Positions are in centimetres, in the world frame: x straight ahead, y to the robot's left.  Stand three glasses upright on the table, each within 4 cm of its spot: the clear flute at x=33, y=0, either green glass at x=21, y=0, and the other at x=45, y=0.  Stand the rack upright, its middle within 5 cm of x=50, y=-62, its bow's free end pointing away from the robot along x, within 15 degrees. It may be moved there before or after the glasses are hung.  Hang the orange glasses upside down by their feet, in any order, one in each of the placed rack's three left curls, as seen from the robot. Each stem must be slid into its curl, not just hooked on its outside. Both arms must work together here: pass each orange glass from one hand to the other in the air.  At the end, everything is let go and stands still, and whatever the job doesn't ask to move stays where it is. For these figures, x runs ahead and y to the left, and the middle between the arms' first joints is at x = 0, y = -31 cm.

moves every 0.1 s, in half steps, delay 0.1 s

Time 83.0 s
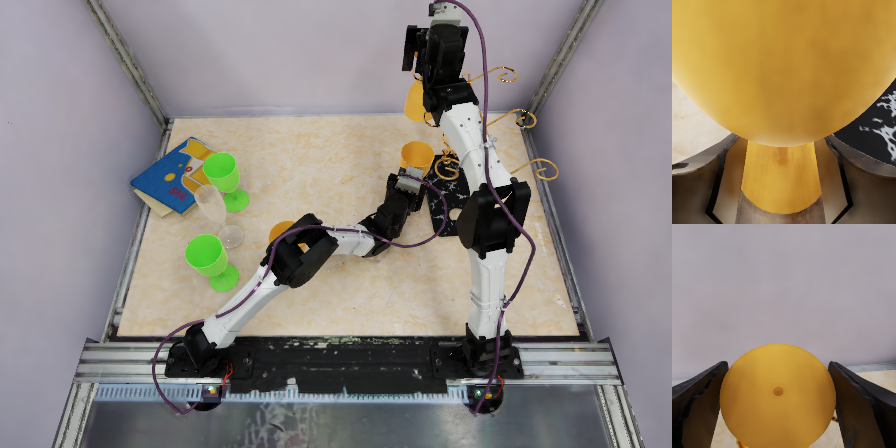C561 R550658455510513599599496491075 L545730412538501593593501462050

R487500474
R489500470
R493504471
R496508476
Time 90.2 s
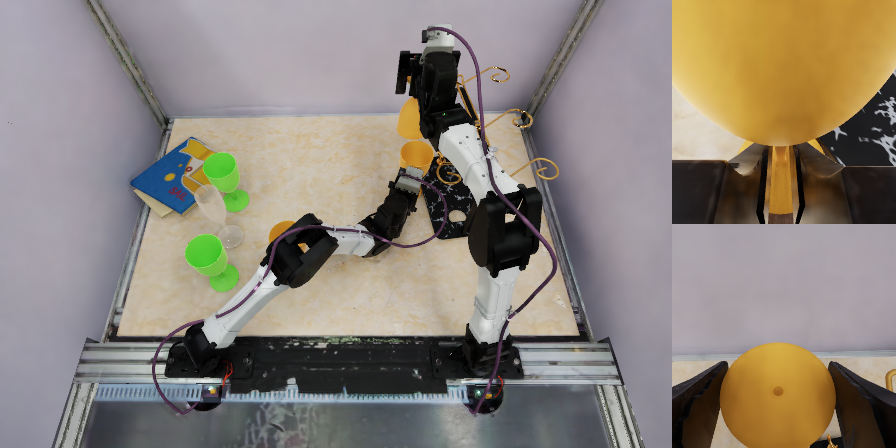C561 R545665446504513599600498497075 L545730412538501593593501462011

hold
hold
R500500500501500498514
R500500500501500498512
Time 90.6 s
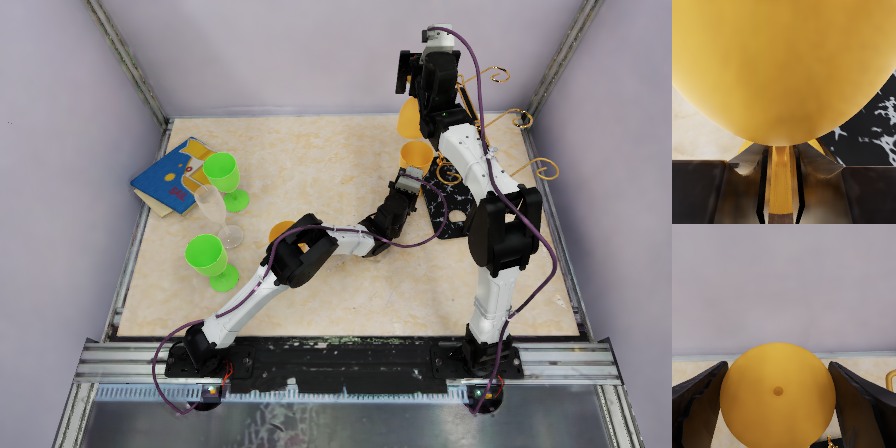C561 R545665446503513599600498497075 L545730412538501593593501462011

R500500500501500498511
hold
R500508500
R500510500
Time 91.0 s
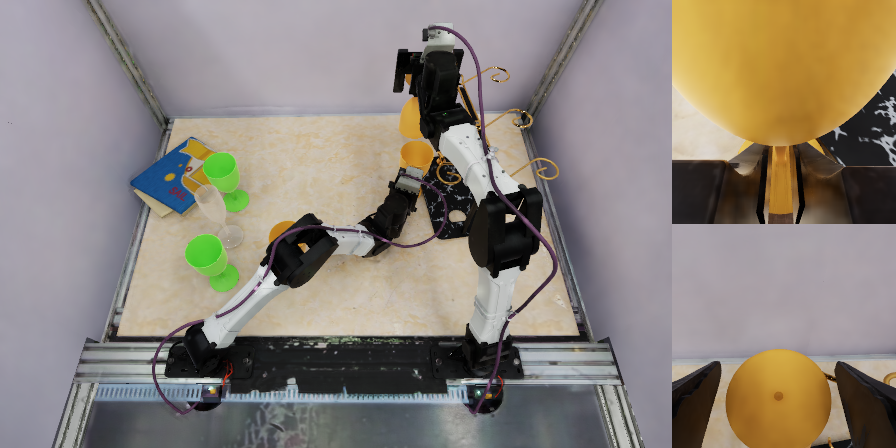C561 R545664446503511599600498497086 L545730412538501593593501462011

R500490485 L498466499501500498490
R499472473 L494432498499498496490
R486458459496500505500 L478410496496496482490
R472452449497498512500 L461388491492492469490
R472468459497498512500 L460386493494490467490
